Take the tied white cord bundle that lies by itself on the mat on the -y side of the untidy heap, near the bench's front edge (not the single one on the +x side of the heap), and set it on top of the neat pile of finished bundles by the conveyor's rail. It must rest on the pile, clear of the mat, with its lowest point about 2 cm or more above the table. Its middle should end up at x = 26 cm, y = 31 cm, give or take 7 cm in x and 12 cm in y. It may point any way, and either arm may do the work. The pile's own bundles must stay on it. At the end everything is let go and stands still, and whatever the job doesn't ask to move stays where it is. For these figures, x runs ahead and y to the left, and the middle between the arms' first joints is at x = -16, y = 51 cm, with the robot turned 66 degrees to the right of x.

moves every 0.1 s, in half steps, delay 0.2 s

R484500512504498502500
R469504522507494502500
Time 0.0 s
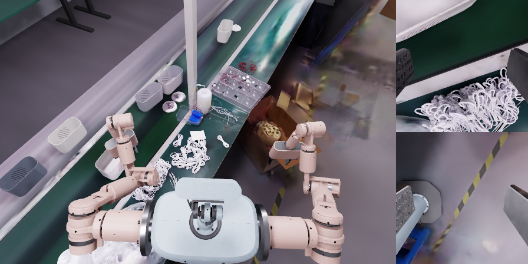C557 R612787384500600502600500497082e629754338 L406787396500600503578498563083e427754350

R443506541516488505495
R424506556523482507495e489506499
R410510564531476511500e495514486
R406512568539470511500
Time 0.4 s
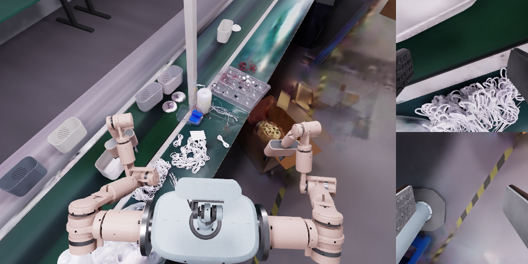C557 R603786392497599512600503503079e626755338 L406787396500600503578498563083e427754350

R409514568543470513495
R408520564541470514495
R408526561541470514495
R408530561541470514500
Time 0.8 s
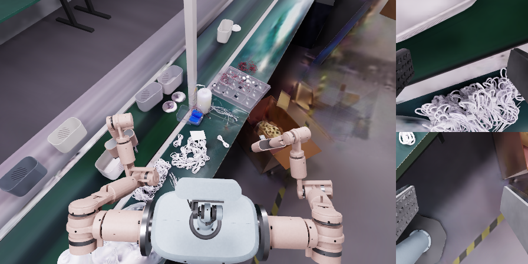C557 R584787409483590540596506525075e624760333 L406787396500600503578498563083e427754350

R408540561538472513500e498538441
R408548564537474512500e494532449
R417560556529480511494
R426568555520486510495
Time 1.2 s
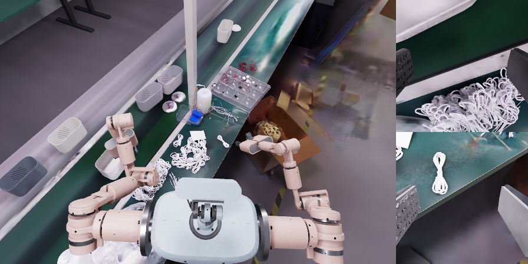C557 R564791425465571561588502548072e621768322 L406787396500600503578498563083e427754350

R445566537509492505495
R461558525
R477546513
R486532505
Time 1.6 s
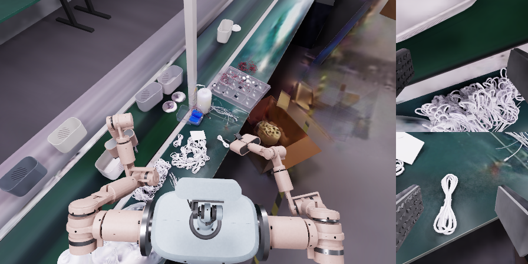C557 R551803436456561566583499556065e615772319 L406787396500600503578498563083e427754350

R494520499
R499510496
R500508493
R500508493
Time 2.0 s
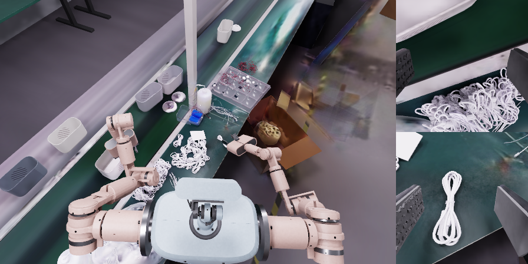C557 R549808438456561566583500556065e612772319 L406787396500600503578498563083e427754350

R500508493
R500508493
R499504496
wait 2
R487514503
R474524505
R473530508497500500484
R480532510497500500484
R486526511500500500480
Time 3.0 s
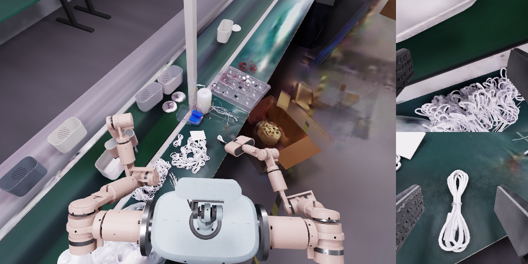C557 R545812438455561565583501556060e610772320 L406787396500600503578498563083e427754350

R490520507500500500484
R494516505500500500486
R495510506500500500490
R496506505500500500493
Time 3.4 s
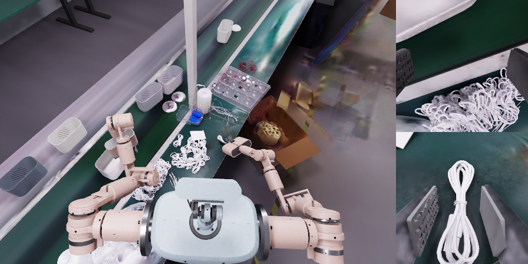C557 R543817440456562565583500556035e606772321 L406787396500600503578498563083e427754350

R500500500500500500495
R500500500
R500504500
hold
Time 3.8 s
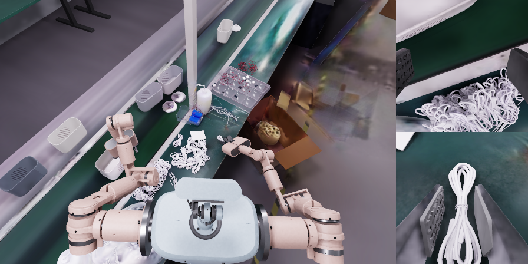C557 R542817441455561565583501556026e606772321 L406787396500600503578498563083e427754350

hold
hold
R500500500500500500481
R500500500500500500481
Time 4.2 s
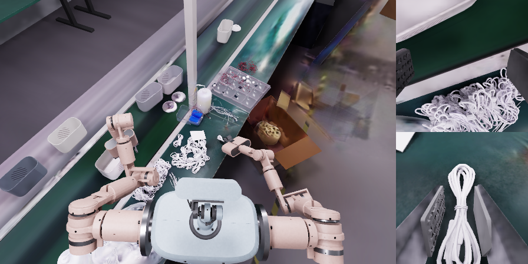C557 R542817441455561565583501556025e606772321 L406787396500600503578498563083e427754350

R500500500500500500495
hold
hold
hold
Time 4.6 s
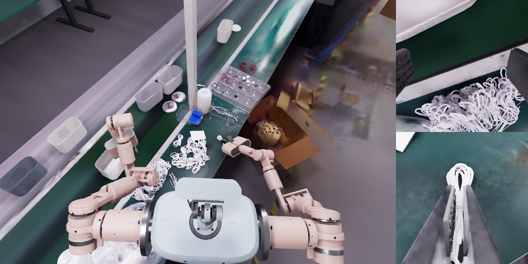C557 R542817441455561565583501556005e606772321 L406787396500600503578498563083e427754350

R497484500
R497470500
R492456493
R489446489
R487454490
R490470493
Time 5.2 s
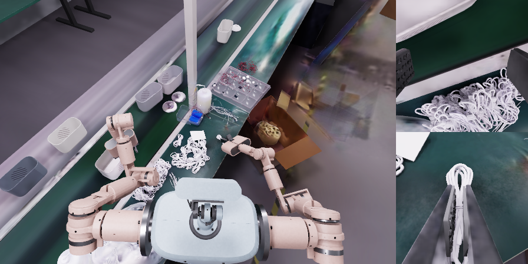C557 R541811439455562565583501556005e606772321 L406787396500600503578498563083e427754350

R495484496
R497496500
hold
hold
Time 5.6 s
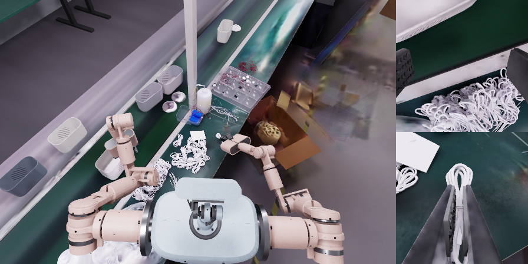C557 R539806438455561565583501556005e605771322 L406787396500600503578498563083e427754350

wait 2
R490484490500498500495
R477468480500496500495
R449454463500490500500
R425446449500486500500
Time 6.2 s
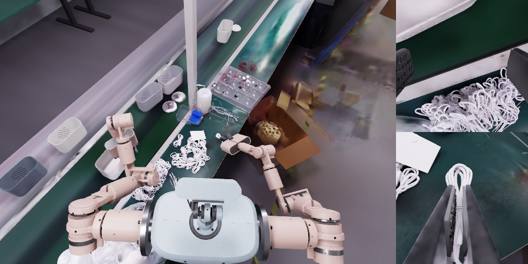C557 R538804436455562565582501557005e605771322 L406787396500600503578498563083e427754350

R410448438503482500500
R399452434504480502508
R395464429501478502500
R392470429501476502500
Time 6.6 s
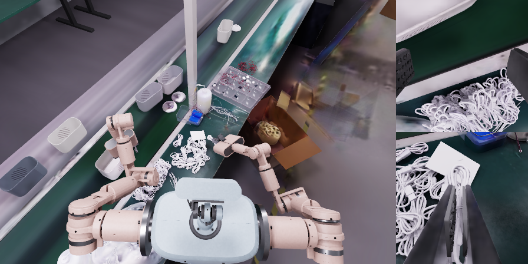C557 R522793425448561560576500565005e600771322 L406787396500600503578498563083e427754350

R392474429500476503500
R391476430500474503500
R389480429501474502500
R389482429501474502500
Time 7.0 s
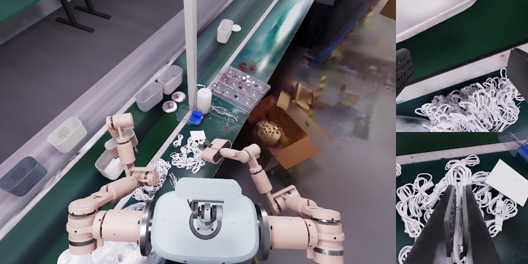C557 R500787411438560550563501577005e592771322 L406787396500600503578498563083e427754350

R388486427501474502500
R388488427501474502500e463482514
R390490426501474502500e464480515
R391492427502476503500
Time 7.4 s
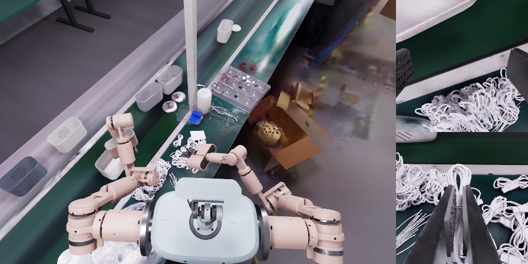C557 R477785395429559538547500588005e582768323 L406787396500600503578498563083e427754350

R391496427500480503500
R390500426500480503500e446474506
R390506426501482502500e448472505
R393512426500486500500
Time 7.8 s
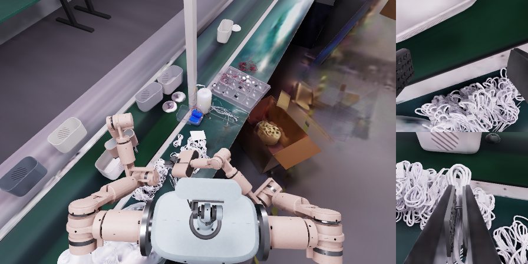C557 R454784380423558526532501595005e572764323 L406787396500600503578498563083e427754350

R407522435500494500500
R423530446
R451534462e509454564
R479540483506496498500
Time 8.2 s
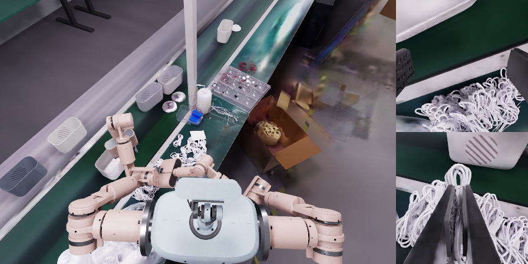C557 R433787366420557520525501597005e562759323 L406787396500600503578498563083e427754350

R490522497e509478528
R496520498
R497510500
R499504498
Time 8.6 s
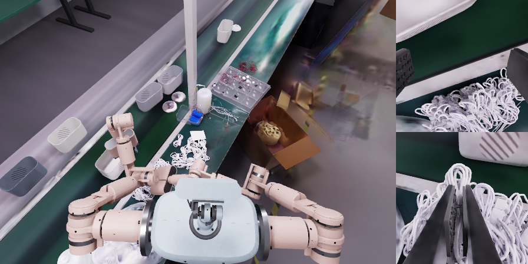C557 R428794362420556520524500597005e564752333 L406787396500600503578498563083e427754350

hold
hold
R500500500500500500521
R500500500500500500521
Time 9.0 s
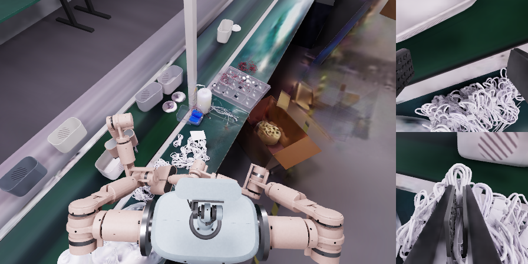C557 R428794363420556520524500597005e564752333 L406787396500600503578498563083e427754350

R500500500500500500507
hold
hold
hold
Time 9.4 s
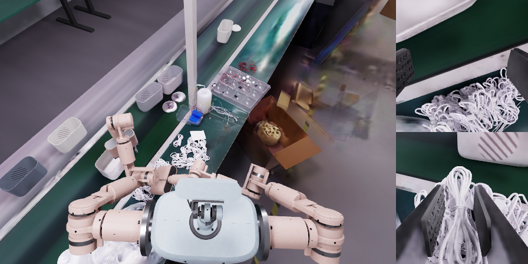C557 R428794363420556520524500597025e564752333 L406787396500600503578498563083e427754350

R503482500500500500511
R508462501500500500511
R529448505500500500510
R550442507500500500507
R550462509502500499509
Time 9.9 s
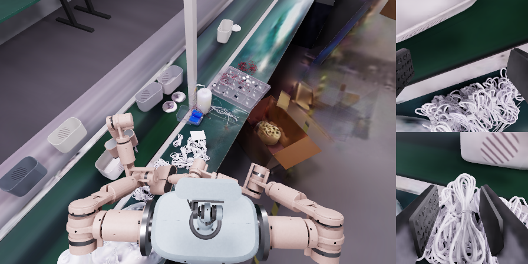C557 R429789361419556519524501597038e565752334 L406787396500600503578498563083e427754350

R540480509502500499507
R521492504
R507498502
hold
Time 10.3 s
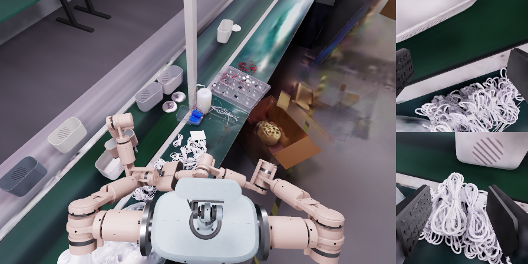C557 R438782363420557520524500597049e572751338 L406787396500600503578498563083e427754350

hold
hold
hold
hold
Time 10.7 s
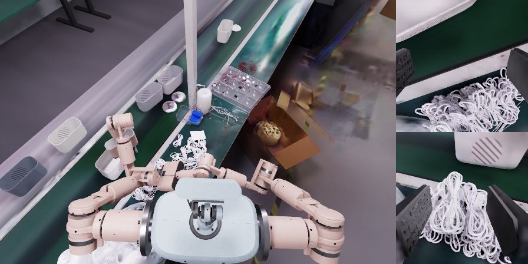C557 R439782363420557520524500597049e573751338 L406787396500600503578498563083e427754350

hold
hold
hold
hold
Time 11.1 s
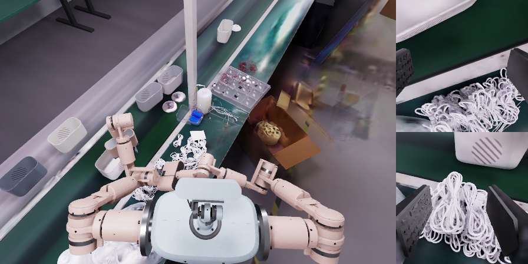C557 R439782363420557520524500597049e573751338 L406787396500600503578498563083e427754350

hold
hold
hold
hold
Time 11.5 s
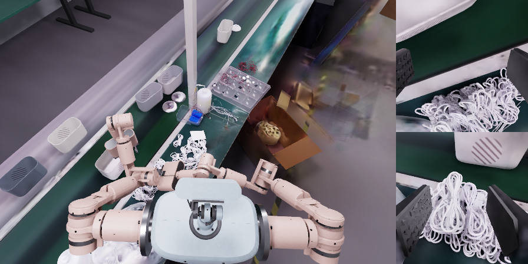C557 R439782363420557520524500597049e573751338 L406787396500600503578498563083e427754350

done
